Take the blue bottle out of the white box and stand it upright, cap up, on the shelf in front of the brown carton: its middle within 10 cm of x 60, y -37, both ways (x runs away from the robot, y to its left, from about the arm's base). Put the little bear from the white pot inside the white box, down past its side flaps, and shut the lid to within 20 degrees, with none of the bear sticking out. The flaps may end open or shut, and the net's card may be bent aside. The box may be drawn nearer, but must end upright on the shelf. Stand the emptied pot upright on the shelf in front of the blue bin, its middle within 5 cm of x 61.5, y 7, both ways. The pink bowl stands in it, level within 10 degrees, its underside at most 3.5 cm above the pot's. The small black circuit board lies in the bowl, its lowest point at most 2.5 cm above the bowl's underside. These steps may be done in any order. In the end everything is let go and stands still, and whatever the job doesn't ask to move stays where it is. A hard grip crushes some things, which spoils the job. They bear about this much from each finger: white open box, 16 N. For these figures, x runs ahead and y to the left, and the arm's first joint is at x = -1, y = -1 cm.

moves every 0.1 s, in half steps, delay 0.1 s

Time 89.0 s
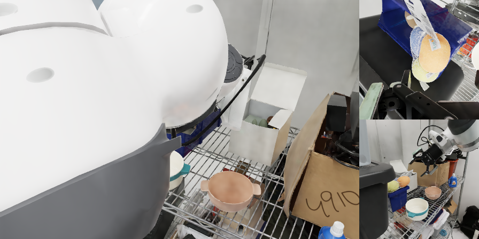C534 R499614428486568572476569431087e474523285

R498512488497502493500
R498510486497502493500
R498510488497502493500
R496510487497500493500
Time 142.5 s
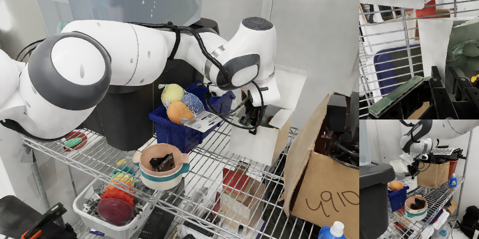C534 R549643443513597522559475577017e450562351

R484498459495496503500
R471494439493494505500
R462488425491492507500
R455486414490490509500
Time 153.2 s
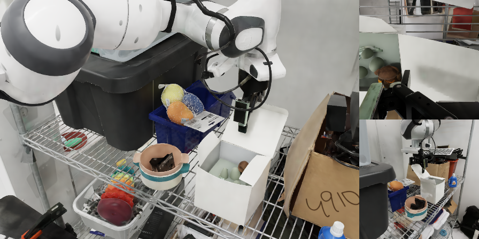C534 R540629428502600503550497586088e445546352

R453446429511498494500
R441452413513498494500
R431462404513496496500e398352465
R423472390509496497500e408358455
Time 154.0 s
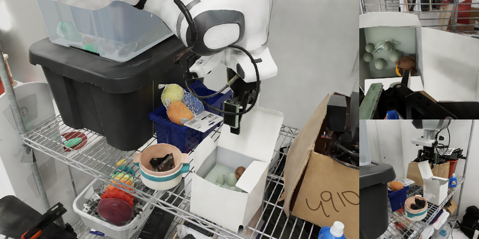C534 R533617413509599512551485585088e426520349

R438514407496492501500
R438526405496492501500
R440530407496492501500
R452524421496492499500
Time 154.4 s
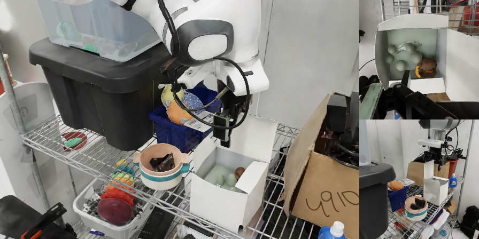C534 R526620402507599512551486585088e421512344

R450538421494494501500
R456550424491494503500
R462546435494492501500
R470544448496492499500
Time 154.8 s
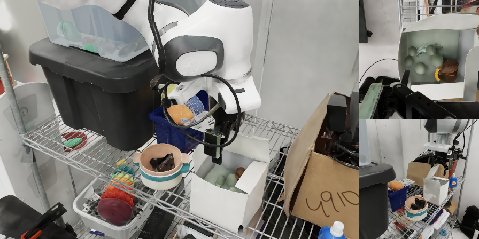C534 R521626393505599509552489585088e419509342

R476540462498492500500
R479536470498494500500
R483526477500494500500
R491524480500494498500
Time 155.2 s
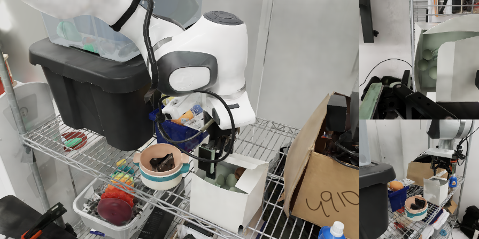C534 R518631389504600507551492586088e419509343

R495524483500494498500
R497526483500494498500
R499526484500494498500
R499528484501494496500
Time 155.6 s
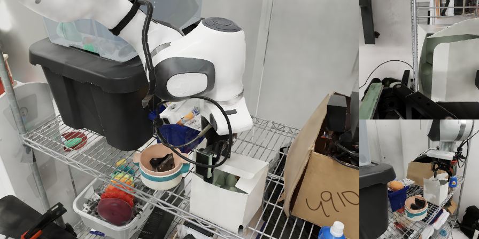C534 R516634388503600507551493586088e419510343

R501528482501494496500
R501522484499494496500
R501516484498494498500
R502510486499494496500e507494493
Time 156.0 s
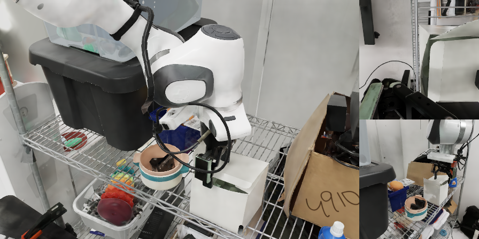C534 R516637387503600507551493586088e419511344

R502506486501494496500e508492491
R502504486500494498500
R500502486500494498500
R498500488
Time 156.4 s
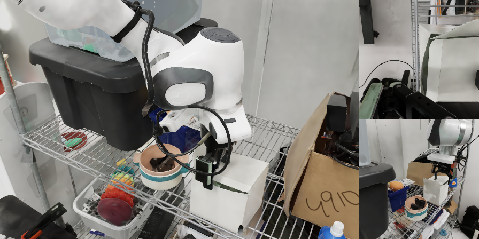C534 R517638387504600507551492586088e420511344

R495498491
R493496495
R494494497
R496494499
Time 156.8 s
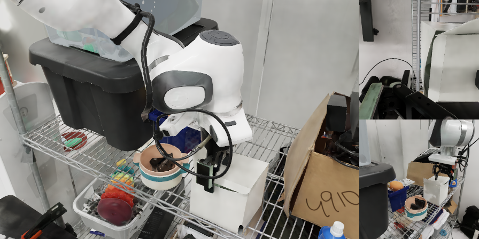C534 R517638386505600507549492587088e420510343

R498496500
hold
hold
hold
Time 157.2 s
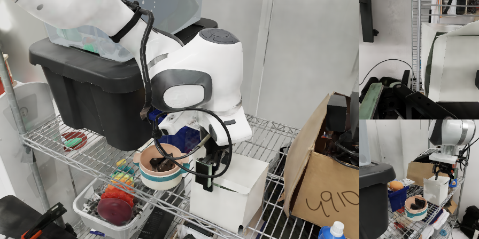C534 R516637386504600507549492587088e420509342

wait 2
R500470498
R501438496
R510410487497502495500
R511394480495504493500
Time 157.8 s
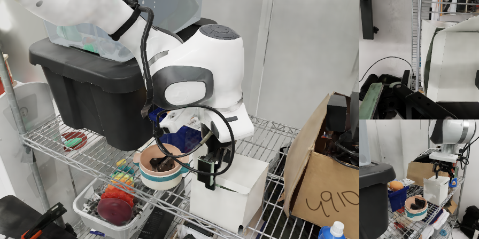C534 R518634385506600506547492588088e420508341

R527396460490506488500
R540404444485506481500
R553412434481508477500
R560414431480508472500
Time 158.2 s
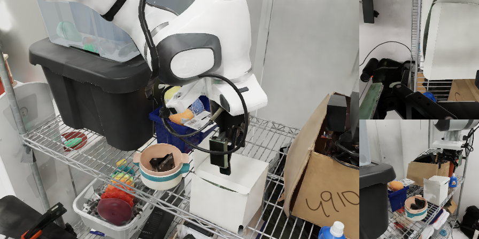C534 R525618379515599502545492589088e416503336

R542440454485508479500
R522464479492506487500
R507484497495506493500e488500502
R502490502497506493500
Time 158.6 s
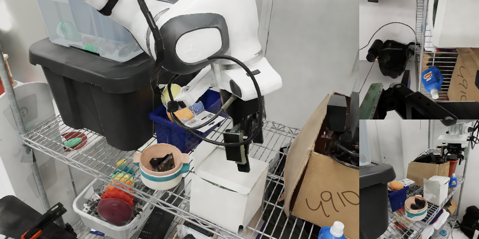C534 R531611371522597495545494589088e414501335

R501492506499506496500
R499492508501506496500
R499492506
R502492502
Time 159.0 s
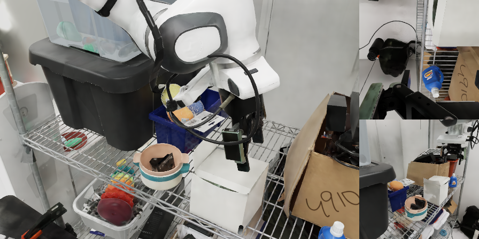C534 R531610372523597494546494588088e414501335

R502494498
R503498496
hold
hold
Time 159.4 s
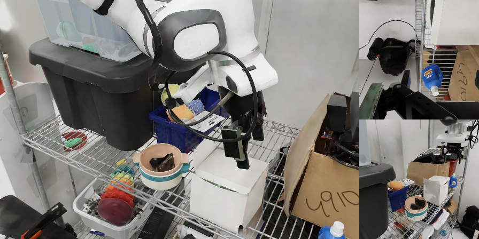C534 R531609372524597494547494588088e413501335

hold
hold
hold
hold
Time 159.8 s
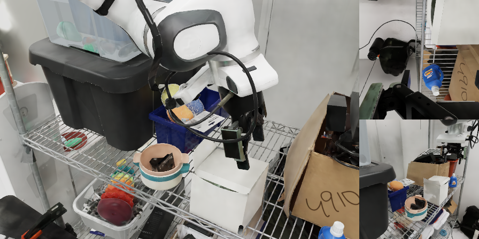C534 R531609372524597494548494588088e413501335

hold
hold
hold
hold
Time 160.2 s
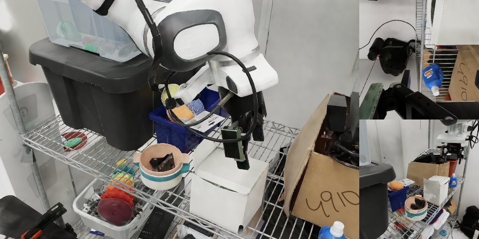C534 R531609372524597494548494588088e413501335

hold
hold
hold
hold
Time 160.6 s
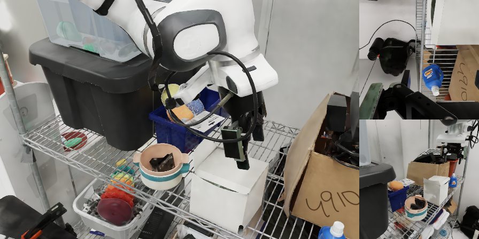C534 R531609372524597494548494588088e413501335

done
